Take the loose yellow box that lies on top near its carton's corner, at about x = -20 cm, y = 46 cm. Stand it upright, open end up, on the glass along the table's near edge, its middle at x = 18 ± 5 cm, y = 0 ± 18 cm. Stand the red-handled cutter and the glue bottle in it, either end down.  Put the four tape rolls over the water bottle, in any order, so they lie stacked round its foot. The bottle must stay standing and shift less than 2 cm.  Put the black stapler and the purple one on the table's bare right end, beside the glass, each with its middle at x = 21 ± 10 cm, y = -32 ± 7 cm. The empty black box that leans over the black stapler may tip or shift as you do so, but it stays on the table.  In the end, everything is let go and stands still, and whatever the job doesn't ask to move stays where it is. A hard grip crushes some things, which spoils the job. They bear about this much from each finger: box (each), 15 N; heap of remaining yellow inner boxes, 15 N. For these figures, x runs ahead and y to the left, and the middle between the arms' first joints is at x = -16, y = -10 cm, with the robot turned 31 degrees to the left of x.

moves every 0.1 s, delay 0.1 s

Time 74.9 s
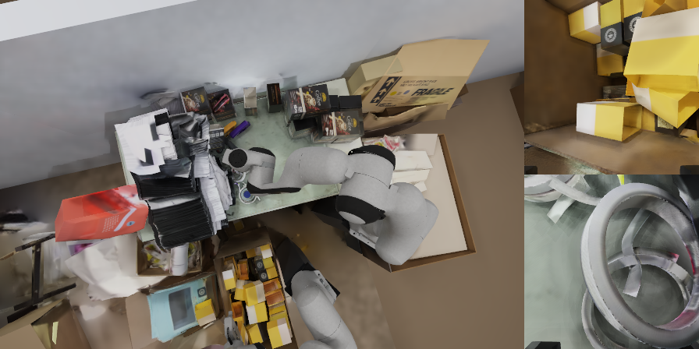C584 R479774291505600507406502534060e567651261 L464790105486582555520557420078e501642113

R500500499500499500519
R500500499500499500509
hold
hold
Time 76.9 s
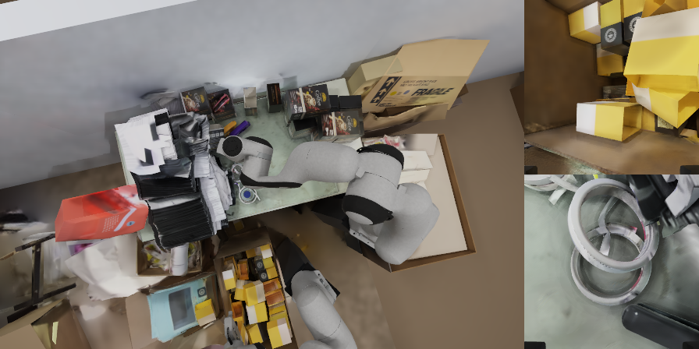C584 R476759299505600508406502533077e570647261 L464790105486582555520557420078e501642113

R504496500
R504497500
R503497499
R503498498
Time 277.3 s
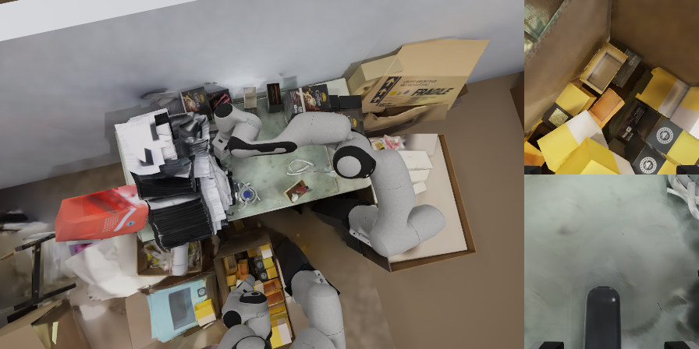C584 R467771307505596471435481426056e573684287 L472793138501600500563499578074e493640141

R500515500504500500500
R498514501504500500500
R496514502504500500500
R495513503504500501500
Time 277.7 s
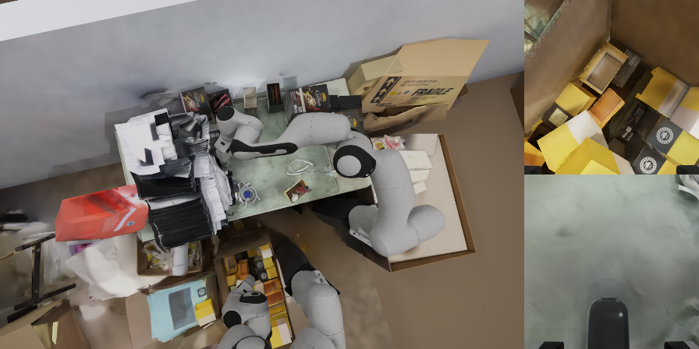C584 R468775307506596472436482426056e573684288 L472793138501600500563499578074e493640141

R494513502503501501500
R493514502503501501500
R492515501
R492515501
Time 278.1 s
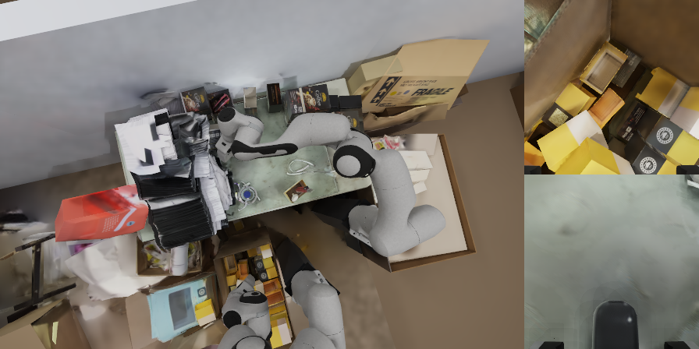C584 R469776307506596473435483426056e573685288 L472793138501600500563499578074e493640141

R491513501
R491510501
R490508501
R490507502
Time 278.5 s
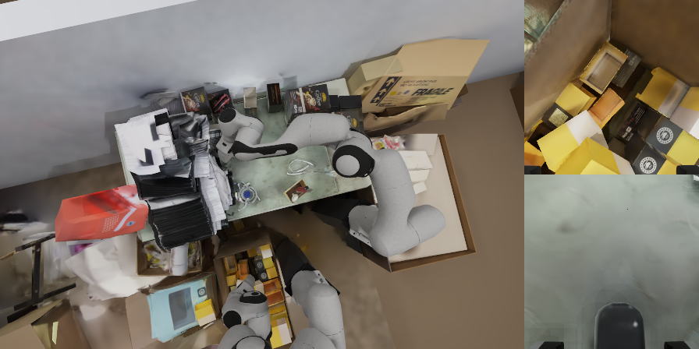C584 R469778307506596472435483426056e573686288 L472793138501600500563499578074e493640141

R490507502503500501495
R490507502503500501495
R491506501502500501490
R492504501501501501490
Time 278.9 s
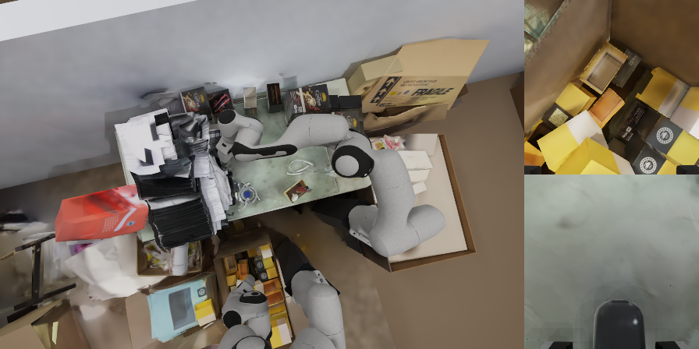C584 R469779307506597475436484425047e573686288 L472793138501600500563499578074e493640141

R495502502500501501490
R497500502499501501490
R499499502499500500490
R500498501499500500490
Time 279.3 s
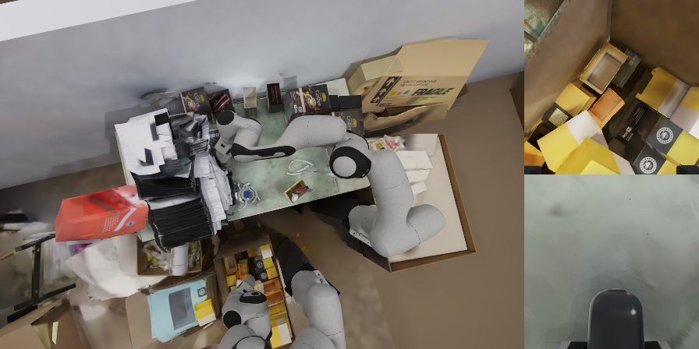C584 R467780308505597475435484426028e572688287 L472793138501600500563499578074e493640141

R501498499499499500495
R502498499499499499495
R502498499500499499495
R502498499500499499505
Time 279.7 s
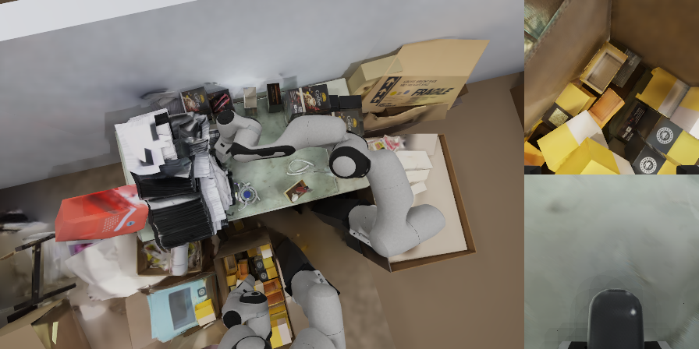C584 R466780308504597475435484426027e572689287 L472793138501600500563499578074e493640141

R502498499
R502499500
R502499500
hold
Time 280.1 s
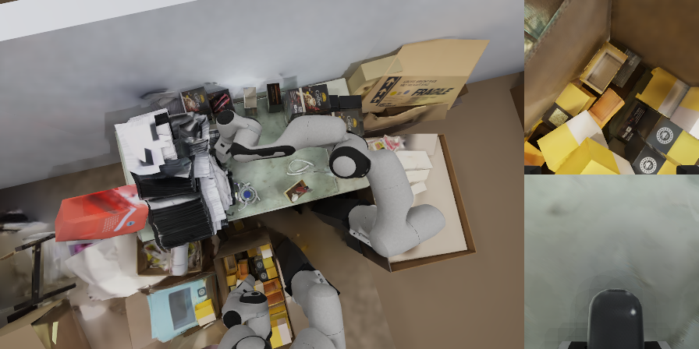C584 R467780307505597475435484425027e572688288 L472793138501600500563499578074e493640141

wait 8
R508498494
R515497488
R522496482
R526495479
R529486477
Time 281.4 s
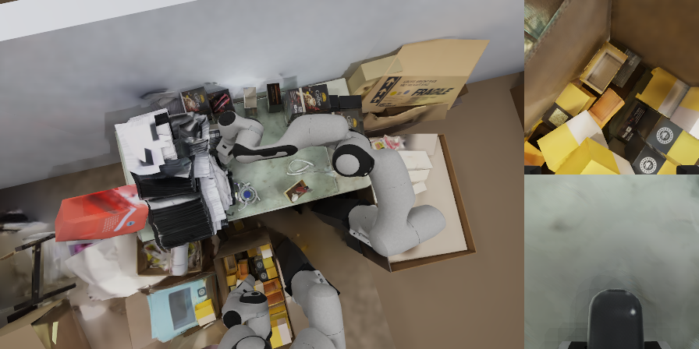C584 R471780304506596474437484424027e575685289 L472793138501600500563499578074e493640141

R531477475
R537470476502504501500
R544466477502505501500
R550470482503506501500
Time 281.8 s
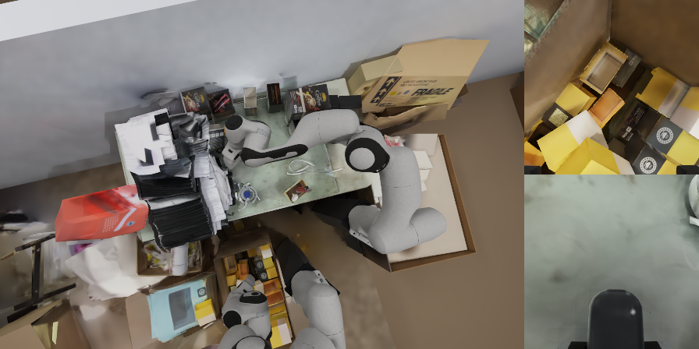C584 R479773298506596473436483425027e584676292 L472793138501600500563499578074e493640141

R554475485502507501500
R554481487502508501500
R554483487502509501500e543452493
R553483486501509501500e541453489
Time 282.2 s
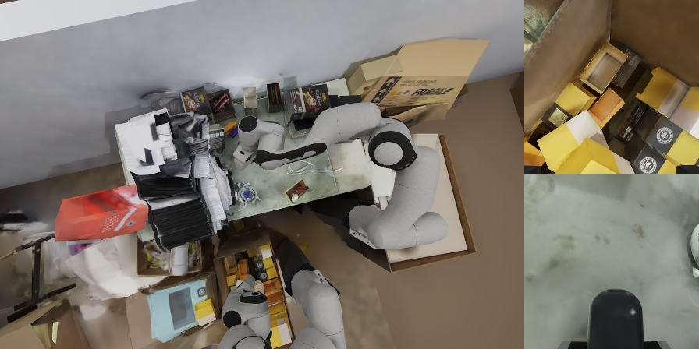C584 R493767296504596474433484428027e596665293 L472793138501600500563499578074e493640141

R552482485501509500500
R539484487501508500500
R539484488501508500500
R539483488501509501500
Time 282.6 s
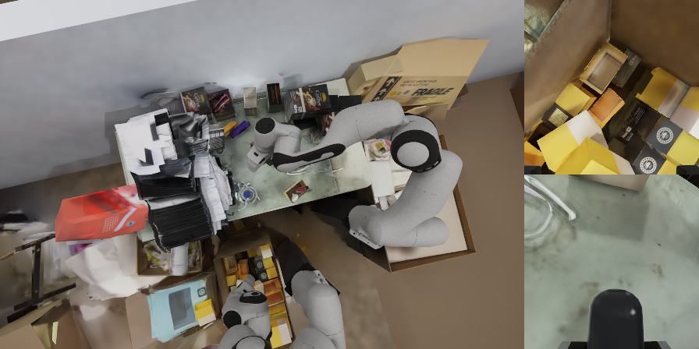C584 R506763294504597474430485430027e607655292 L472793138501600500563499578074e493640141

R544482488500510501500
R536485490500509501500
R538485491501509501500
R539485490501509501500
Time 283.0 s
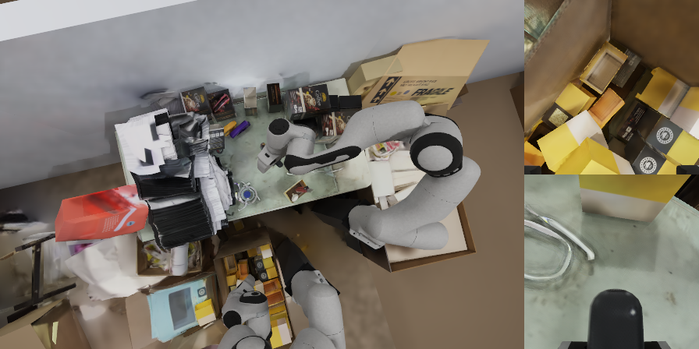C584 R516760292503597474427484433027e615649289 L472793138501600500563499578074e493640141

R542483489501510501500
R534486491501509501500
R536486492501509501500
R537486491501509501500
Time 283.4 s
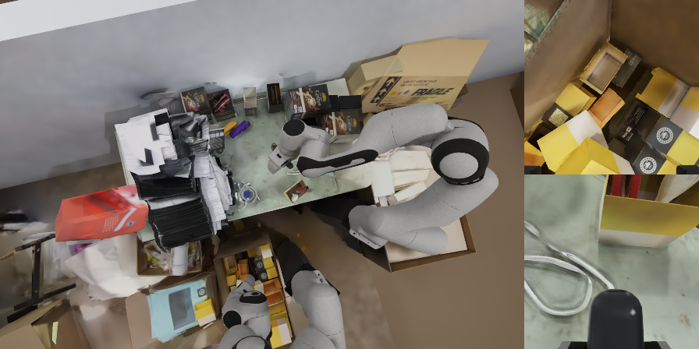C584 R529755290502597474423485438027e626641282 L472793138501600500563499578074e493640141

R541484490501509502500
R533487492501508502500
R535488493501508502500
R536488492501507502500
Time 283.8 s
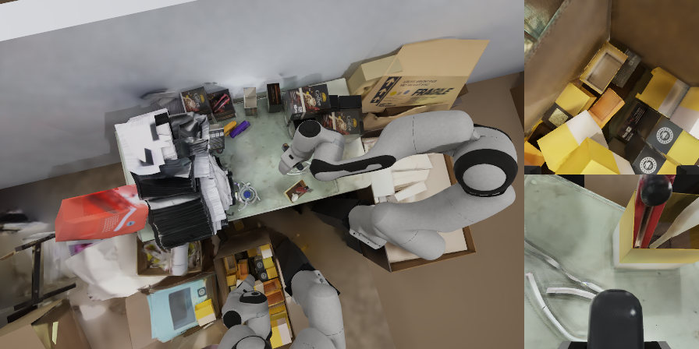C584 R540751287501597474420485442027e636636275 L472793138501600500563499578074e493640141

R540486492501508502500e532479460
R531489493501507502500
R533490494500507502500
R534489493500507502500
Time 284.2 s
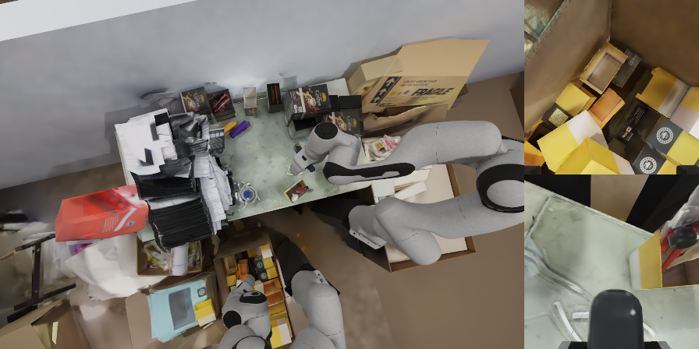C584 R551747286500597476417486446027e645632265 L472793138501600500563499578074e493640141

R538487492499508503500
R530489493499506503500
R531489493499506503500
R533489493499506504500
